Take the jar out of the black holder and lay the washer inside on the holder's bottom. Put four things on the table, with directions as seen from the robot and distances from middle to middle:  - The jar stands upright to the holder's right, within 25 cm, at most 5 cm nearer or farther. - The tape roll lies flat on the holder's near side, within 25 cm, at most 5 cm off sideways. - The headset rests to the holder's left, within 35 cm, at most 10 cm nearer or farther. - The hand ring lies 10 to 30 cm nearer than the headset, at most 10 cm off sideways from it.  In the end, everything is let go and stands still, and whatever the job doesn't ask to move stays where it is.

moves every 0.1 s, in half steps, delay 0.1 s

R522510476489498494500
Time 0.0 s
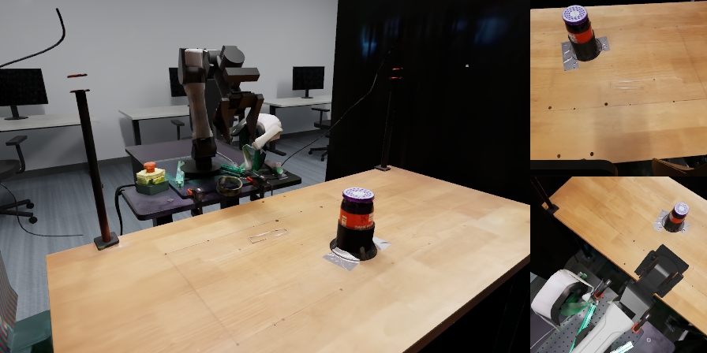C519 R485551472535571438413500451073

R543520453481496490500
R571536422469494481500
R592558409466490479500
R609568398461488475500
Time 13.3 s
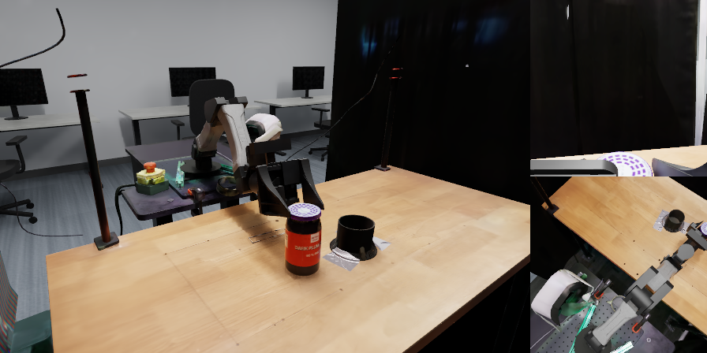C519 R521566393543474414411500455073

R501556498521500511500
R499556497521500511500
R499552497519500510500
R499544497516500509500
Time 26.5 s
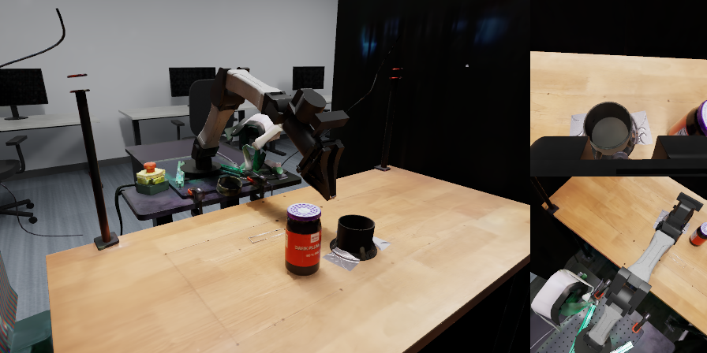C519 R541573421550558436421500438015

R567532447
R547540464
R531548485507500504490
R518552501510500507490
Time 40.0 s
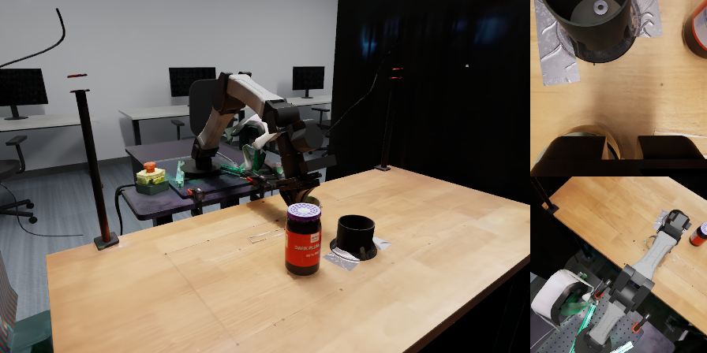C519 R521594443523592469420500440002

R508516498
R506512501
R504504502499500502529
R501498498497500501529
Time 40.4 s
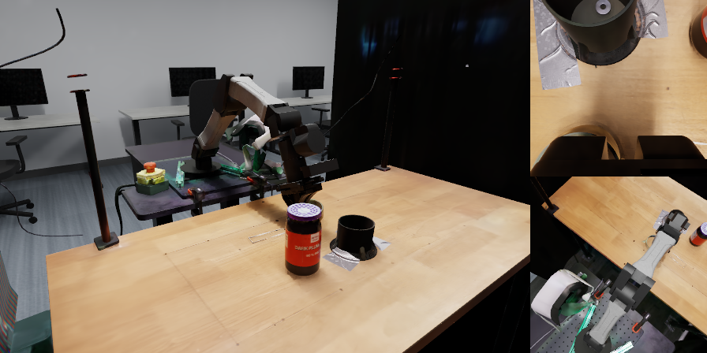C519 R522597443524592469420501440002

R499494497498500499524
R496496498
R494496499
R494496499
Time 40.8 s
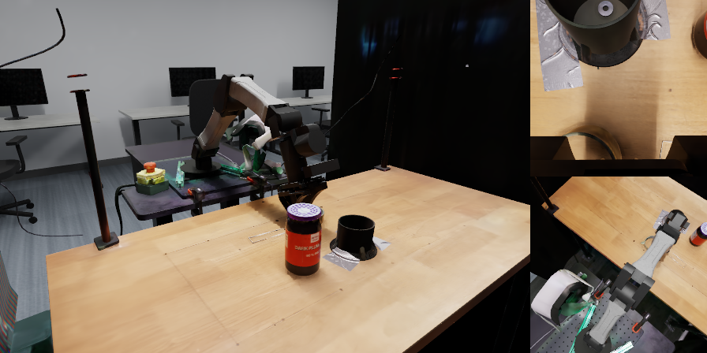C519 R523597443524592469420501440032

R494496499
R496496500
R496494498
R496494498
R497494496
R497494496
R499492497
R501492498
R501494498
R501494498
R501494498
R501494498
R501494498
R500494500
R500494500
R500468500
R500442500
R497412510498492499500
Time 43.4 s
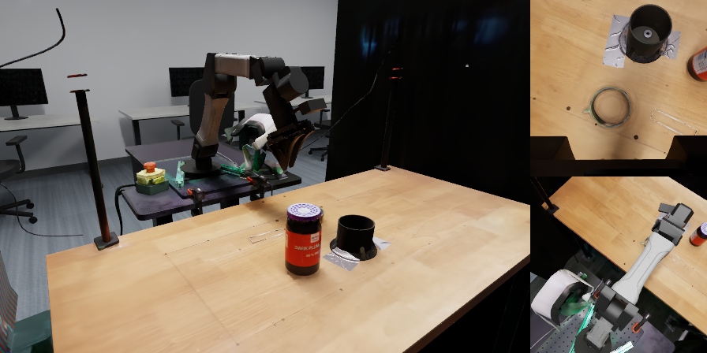C519 R515564457537590476448498414032

R468456653512408491500
R466466661510408485500
R466470661509410482500
R464482664510412478500
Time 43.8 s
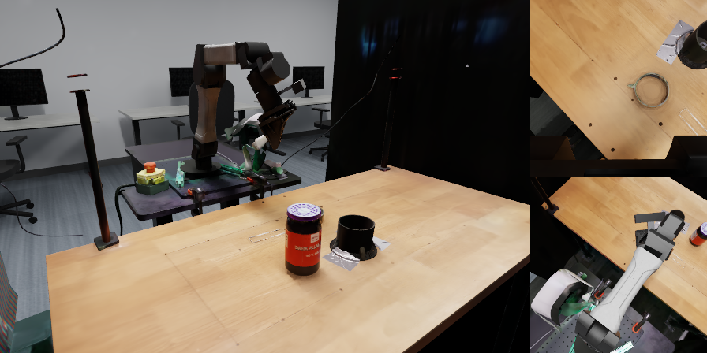C519 R508555477547588494486500401032

R465490663511414476500
R466504661511418474500
R469510656511422472500
R471514648512430470500
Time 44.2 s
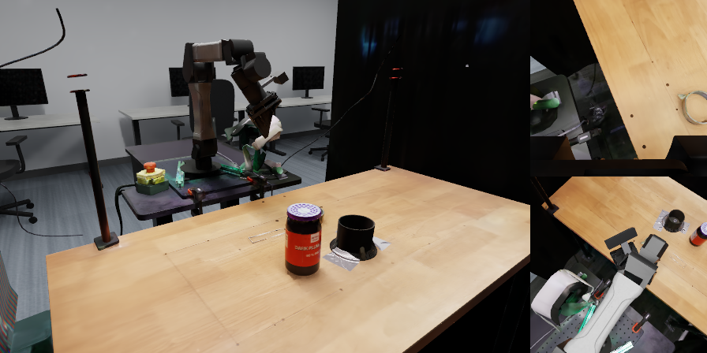C519 R501553499555583514524500403032

R475516639512436470500
R480516626512442470500
R481518617512448470500
R483516600512456473500
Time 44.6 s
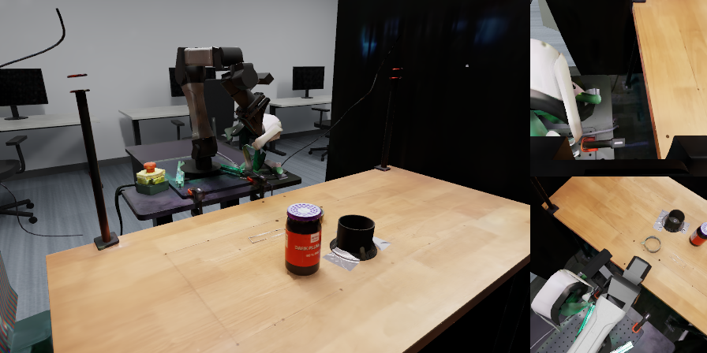C519 R495556517558575531551496414032

R484514589511462474500
R494506562512474482500
R499502540511482488500
R505498525511490492500
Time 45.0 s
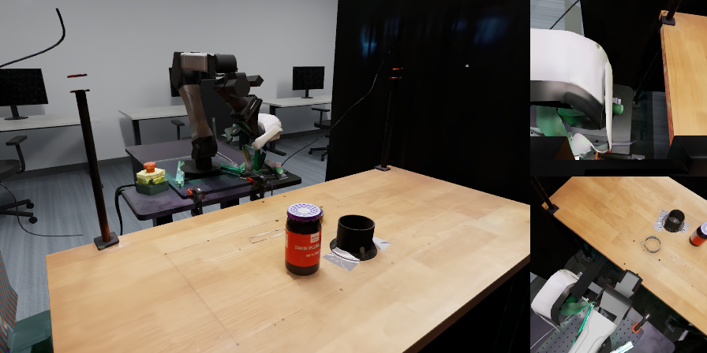C519 R492558527560569540562491422032

R505500521511492497500
R503502520513496498500
R501502519512496499500
R499502518511496501500
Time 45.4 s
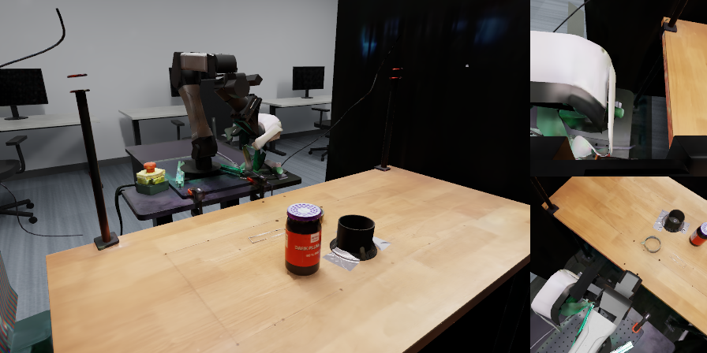C519 R492557528561567542564490424032

R501504512508498502500
R501504507506498501500
R501504503
hold
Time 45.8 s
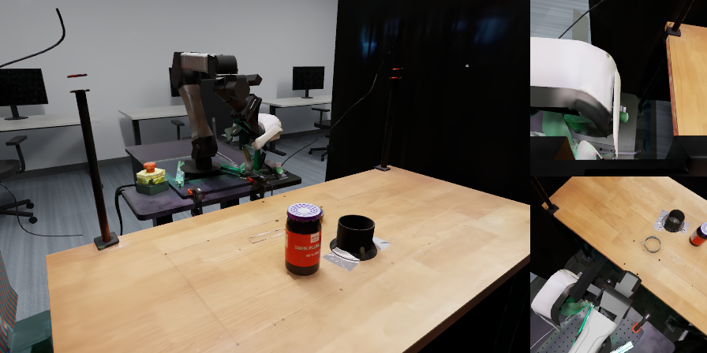C519 R492557530560565545565492425032

hold
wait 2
R504512500500502500500
R509524505500506500500
R513532505498508499500
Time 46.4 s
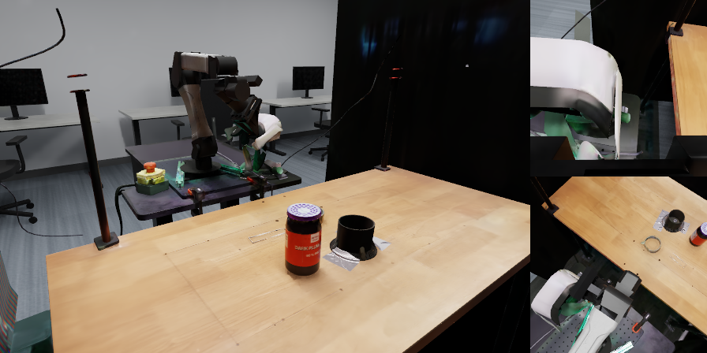C519 R492558531560565547566494425032

R521528500493510496500
R524522490490510493500
R524524485489510492500
R522526485490508493500
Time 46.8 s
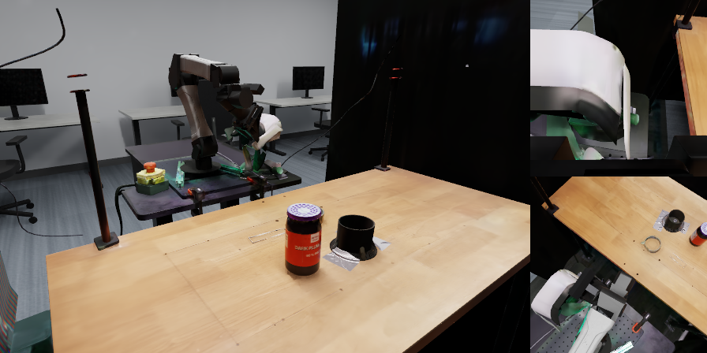C519 R493565534559565548565498424032

R521528486488506493500
R520514484488506493500
R517502482488506493500
R514494478488506493500
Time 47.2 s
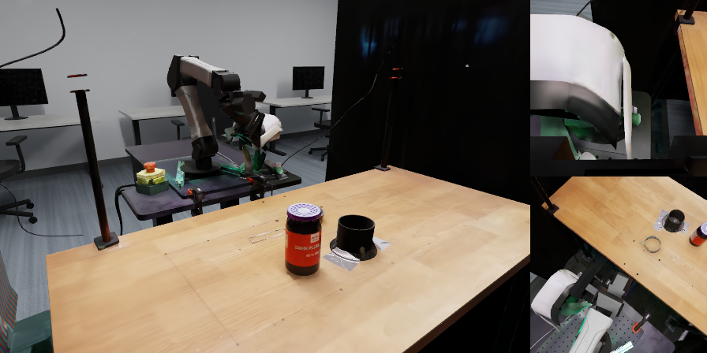C519 R494570535559565548564499423032

R511494479488504493500
R508494481489504494488
R507494483489504494488
R506494485490504497500
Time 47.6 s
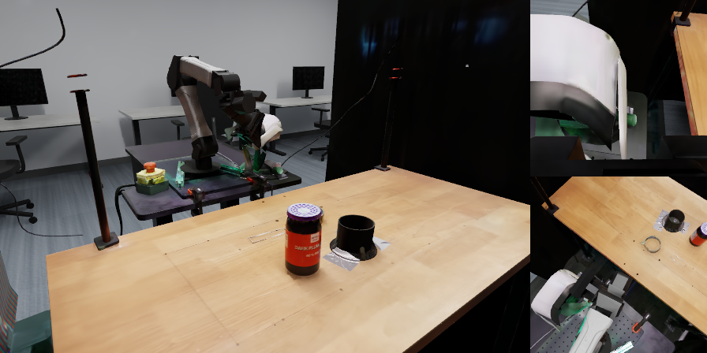C519 R495570534561564547564496423019

R501498489494504499500
R500500491
R498500495
hold
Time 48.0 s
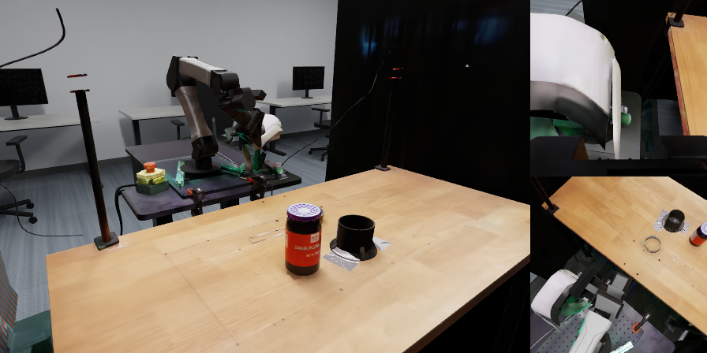C519 R496569533562565544562493422020

hold
hold
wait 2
R508500506
R516500513
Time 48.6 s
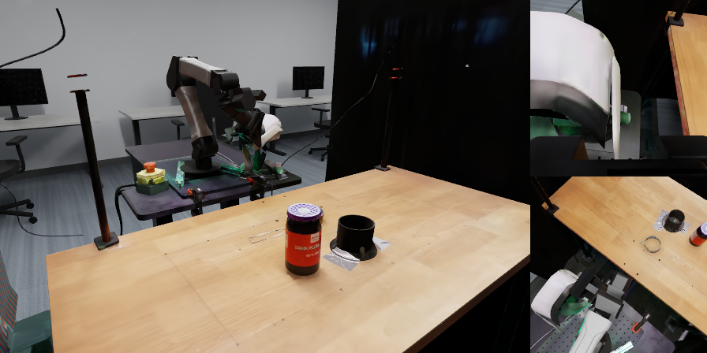C519 R496569533562565544562493422020

R524500515
R528502520
R526504519
R526506519
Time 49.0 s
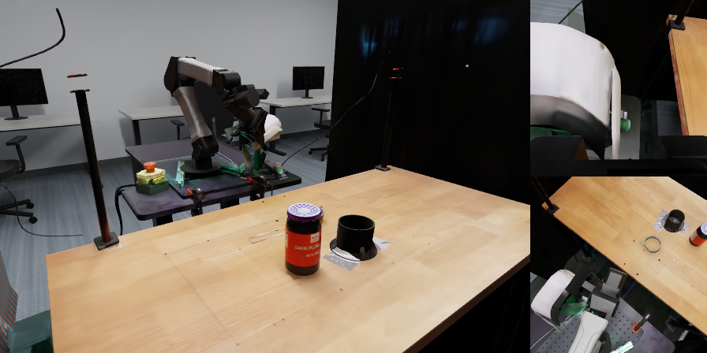C519 R498569535562565544563492423020

R518504512
R511506506
R504506502
R501506503
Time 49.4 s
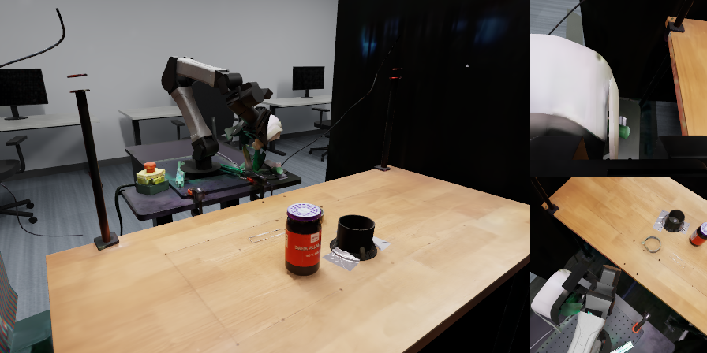C519 R502569536562565543562492422020

R499506506
R494506511
R494506511500500500480
R496502507500500500480
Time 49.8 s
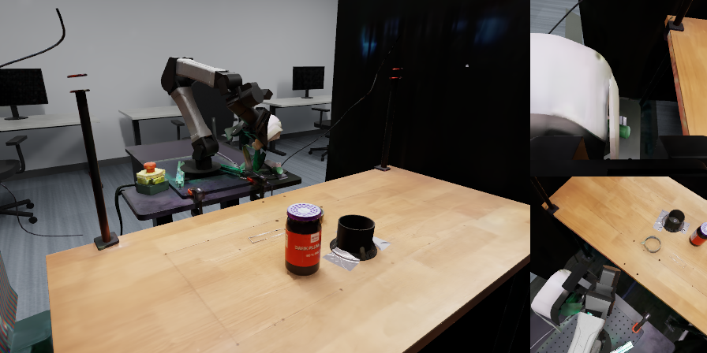C519 R501569537562565543562493422014

R500502504500500500493
R501502503502500501495
R501502503504500502495
R501502503504500502495
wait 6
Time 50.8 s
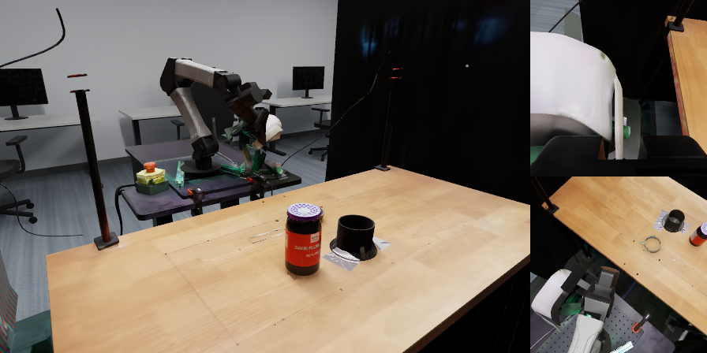C519 R501569537563565542562491422005

hold
hold
hold
hold
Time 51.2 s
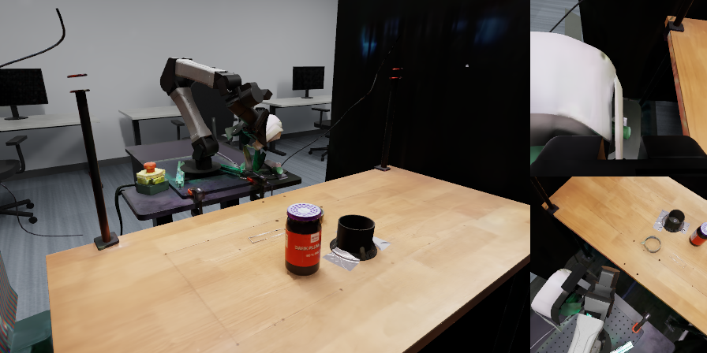C519 R501569537563565543562492422005

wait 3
R496482503490500493495
R496464503483500486495
R496438503469500477495
R496416503462500468495
R500400500457500461495
R506390494455502458495
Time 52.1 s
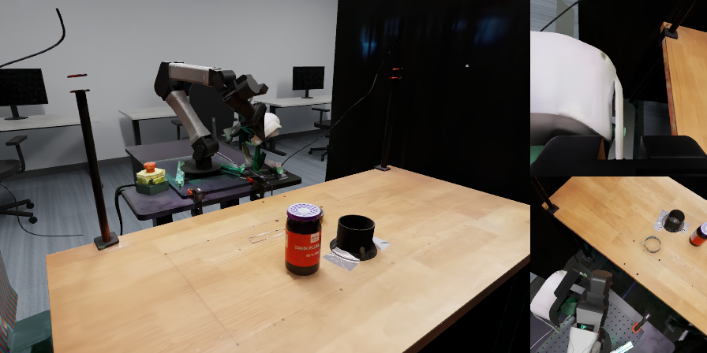C519 R500564538567566535562478425005

R510382490454502455495
R512374486453504452495
R516368483451504447495
R518362483451504444495
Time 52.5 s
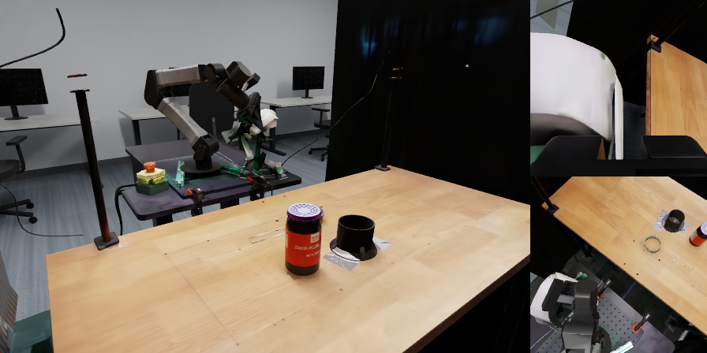C519 R499555539574563524560455433005

R539348473451514444495
R558336463449524443495
R578322447451536440495
R591314433454548437495
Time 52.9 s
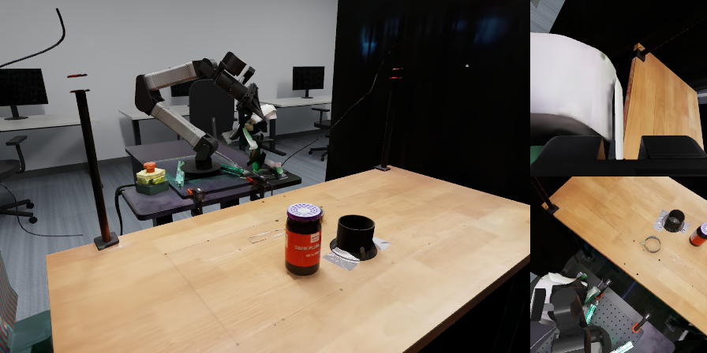C519 R500547541579560515558438446005

R606324412461558441495
R620326403466560436495
R638326370467566430494
R653318342465572422492
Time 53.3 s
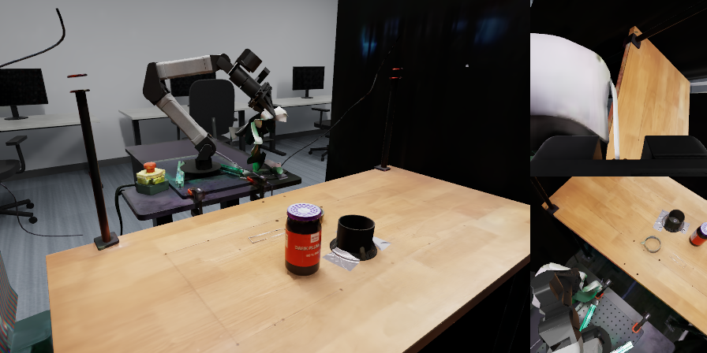C519 R511546539574567499559435452009

R661306319465574413490
R654316306460572417488
R624364324468560437491
R608406349477546454492
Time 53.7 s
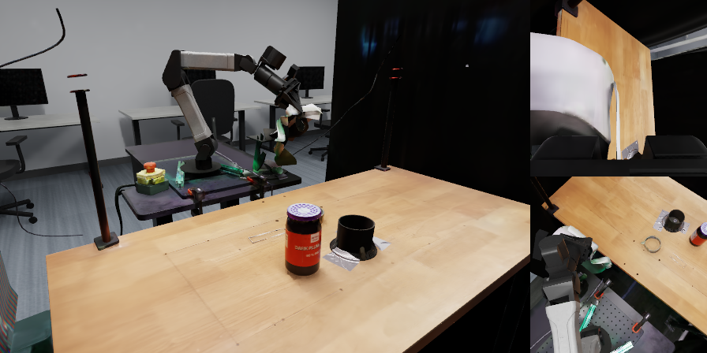C519 R533539517578554469532422447008

R599426358482540461492
R600416365485534456492
R602404362484532449493
R600402356485534444493
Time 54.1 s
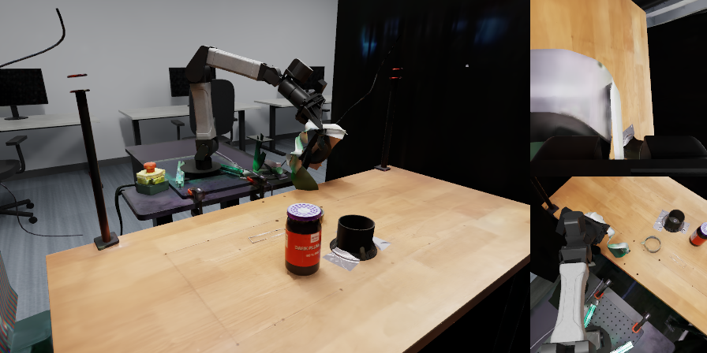C519 R546550498567557454528422444007

R592412354485534447493
R586422353486534449493
R580430350487532452493
R577432348486532454493
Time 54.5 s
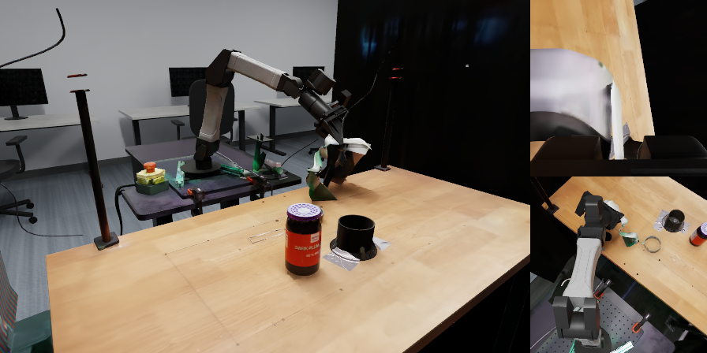C519 R557556482562556446518422440007

R571430343484532453493
R568438344485532456494
R547448366491538457495
R523462390499542459495
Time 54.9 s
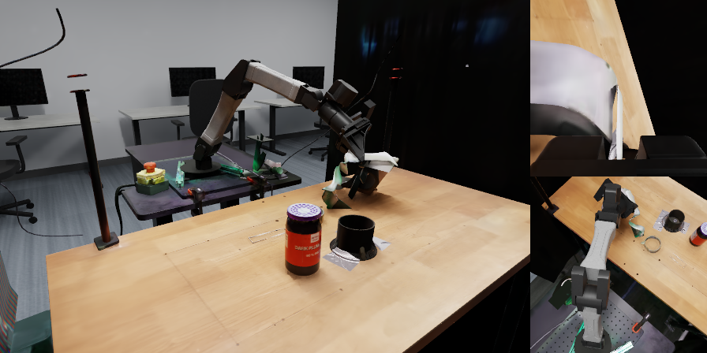C519 R568563459557552437502422437005

R500474420509546462495
R486482438514548465495
R478488447518552467496
R475492450520552467496
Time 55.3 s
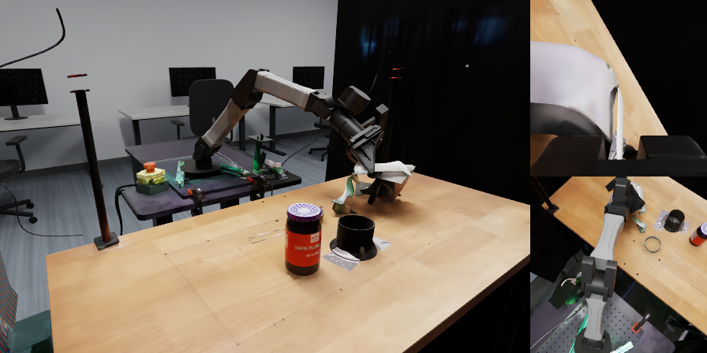C519 R570568451551552432481429432004

R473498449520554467496
R471502448521554466496
R472508446520552463496
R473512445519550460496
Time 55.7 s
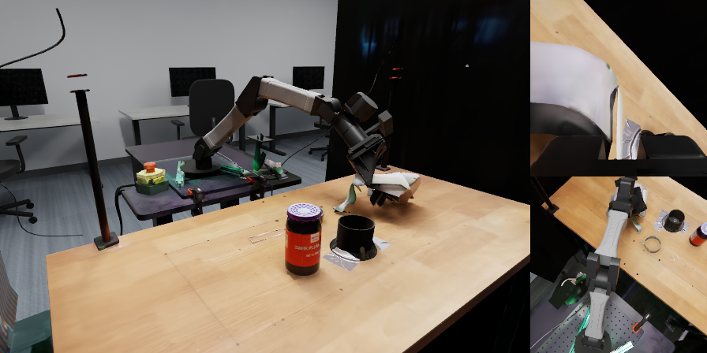C519 R569575448542558430462441428004

R476516444517548459496
R481518442517544459496
R487516443515540460495
R492514443512534461495
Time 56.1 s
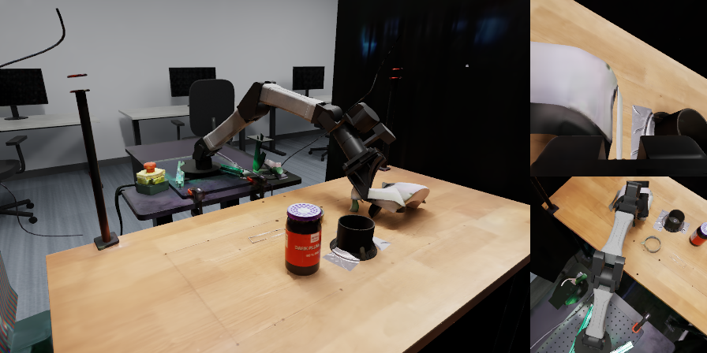C519 R566585445536563431438461432004

R497506446508528464495
R503500447505522466495
R509496446501518469495
R512496443498516470496
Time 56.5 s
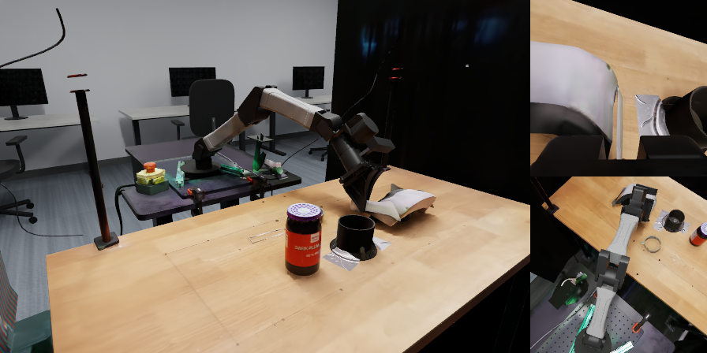C519 R566592443535566434426477437004

R514498444498514470496
R514500444498514470496
R510492451497510476496
R506486455494508481496
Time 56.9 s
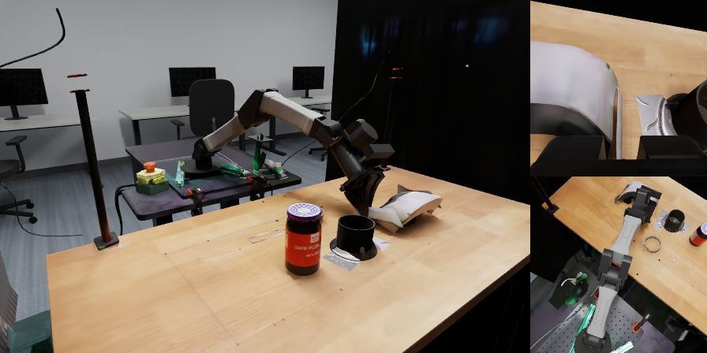C519 R567595441538565435421486440004

R504480459493506487496
R503480461492504489496
R502478462492504489496
R499478463492504489496
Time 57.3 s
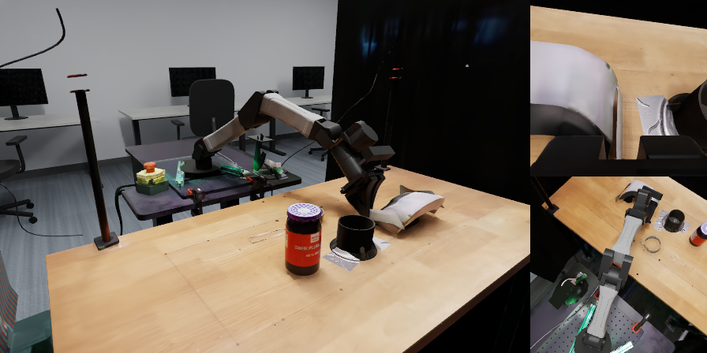C519 R568596440539565435420489441004

R500478466491504491496
R500476470491504491496
R501476478492504494496
R505476487494502494496
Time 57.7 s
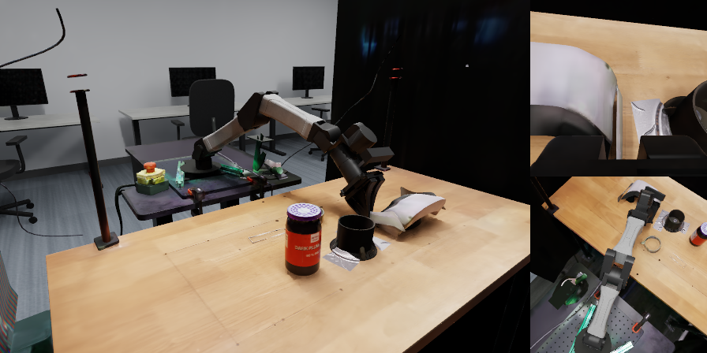C519 R567596437539564434419490442004

R508476493494500494496
R511476497494500494496
R511478497496500495496
R511478497496500495496
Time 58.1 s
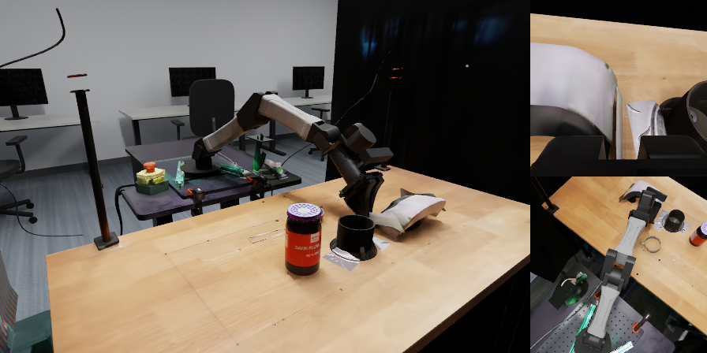C519 R566596436539563433419490443004

R510480498496500495496
R509484500
R509486500
R507486499
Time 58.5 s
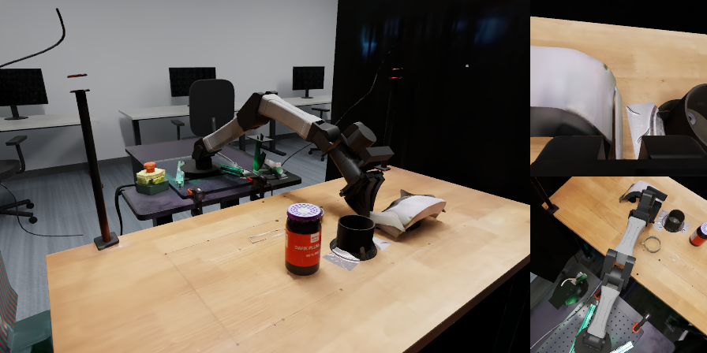C519 R567596436539563433418490443005

R505486498
R504488497
R504488497
R505488498
R505488498
R505488498
R504490497
R504488497
R504490500
R504490500
R503492499
R501492498
R502494501
R502494501
R502494501
R502494501
R502494501
R502494501
R500494500
R500494500
R502494501
R502494501
R500496500
R496494498
R498494499500500500514
R500496500500500500513
R502496501500498500512
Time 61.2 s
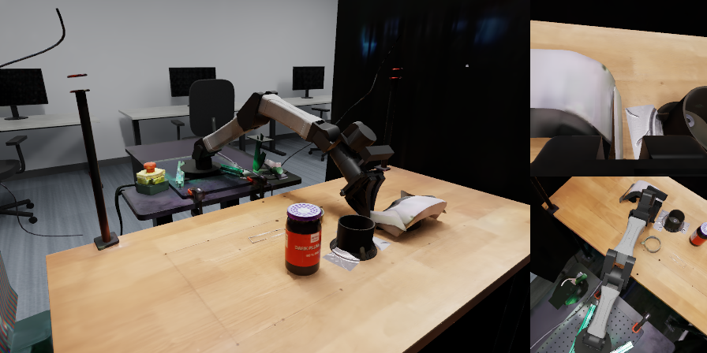C519 R567595435540562432418490444006

R489514508502496508500
R472548519510496519500
R465578527514496528500
R463596528518496530500
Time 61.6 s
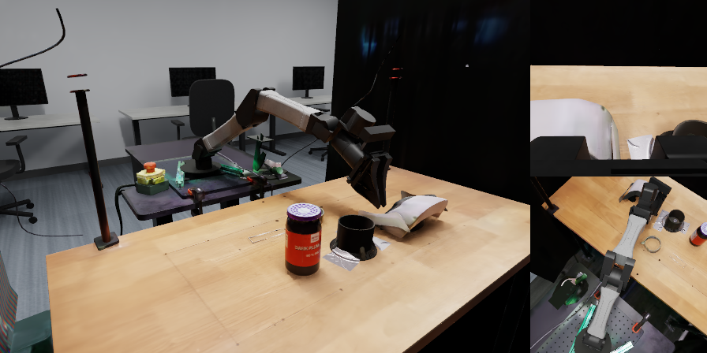C519 R572582431546549426416497446018

R460572533518496530500
R460540536515498526500
R464506537514498521500
R468476535510500515500
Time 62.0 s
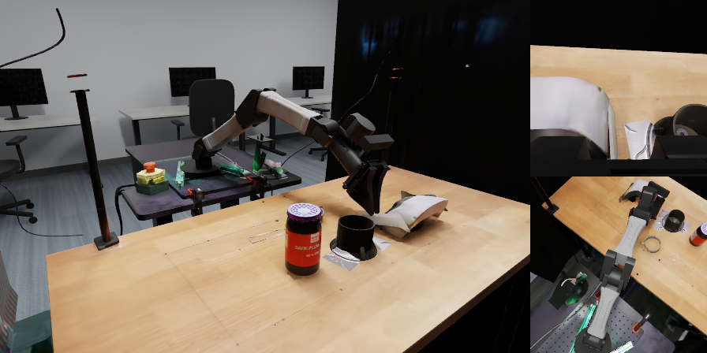C519 R569588433543555429417493445018

R466442543506498510500
R463420553504500509500
R457412572503500506500
R454414586503500506500
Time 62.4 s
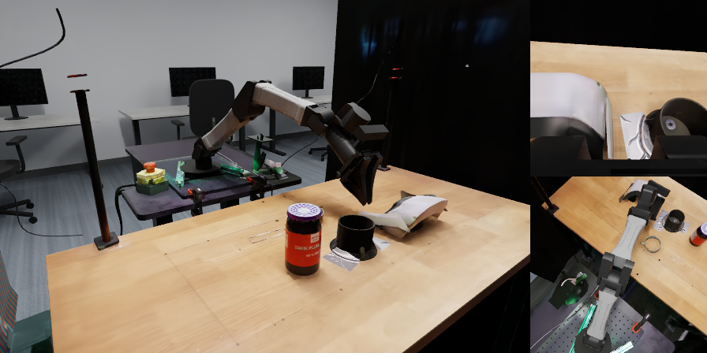C519 R564580437542558430418492444018

R446432614509500509500
R442446625510504510500
R445472641525508513504
R449492650537512515500
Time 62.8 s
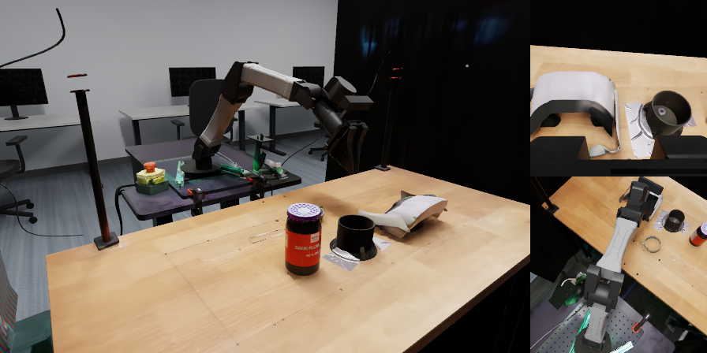C519 R558566453544559432419494442018

R453512656550516520508
R444530663560518528505
R434532665565520531508
R431520667568520530505
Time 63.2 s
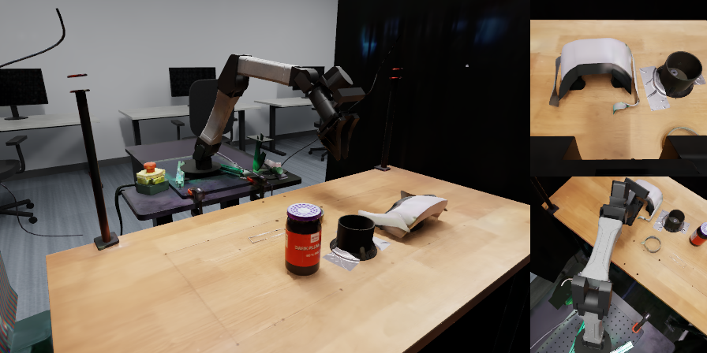C519 R555564474539573444417501444026

R424516668570520531508
R417512671571520533505
R408508671571520536508
R401504672570520538505
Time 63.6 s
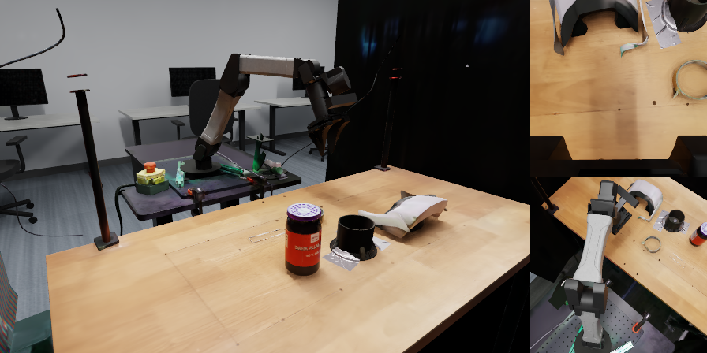C519 R548566496526590466412507452035

R392496667571520541509
R386490661569520541506
R377502657567518545509
R376516651564518546505
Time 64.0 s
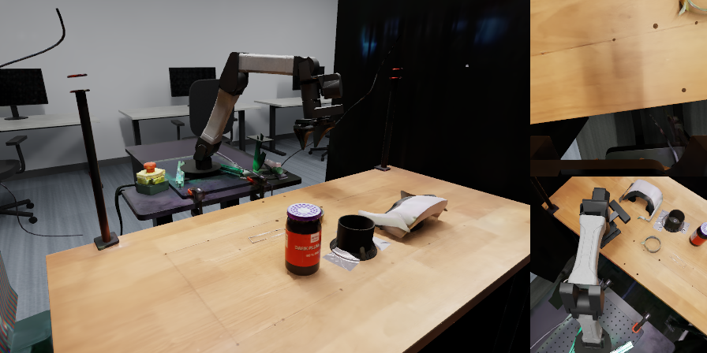C519 R536567517511599494408507461046

R392546637550514538500
R413570624535510528500
R445574598519508515500
R478570570509506500500
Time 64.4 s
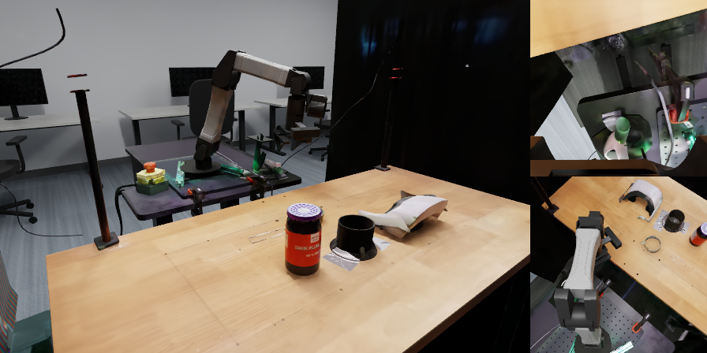C519 R517576537490598517406496467050

R506540535502506492500
R517516516500506491500
R520500506499506493500
R510496507
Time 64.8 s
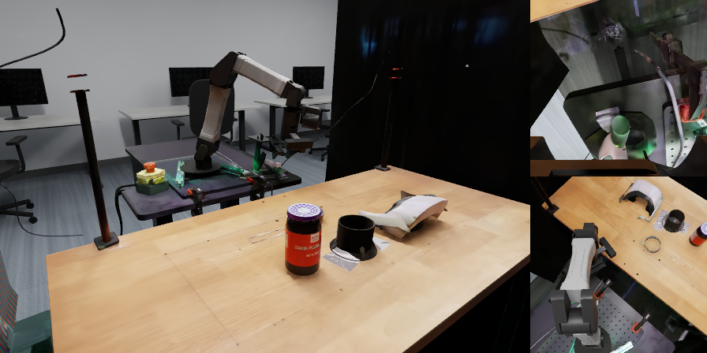C519 R515583543490597520405496468050

R502496508
R500494509
R498496508
R498496508
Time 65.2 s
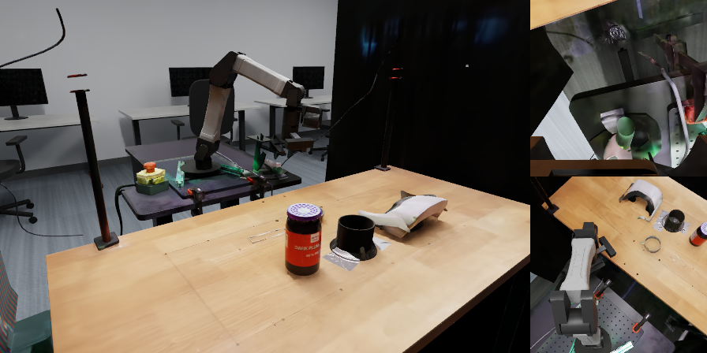C519 R517583543492598519405499469050

R497498505
R496498503
R496498500
R496498500
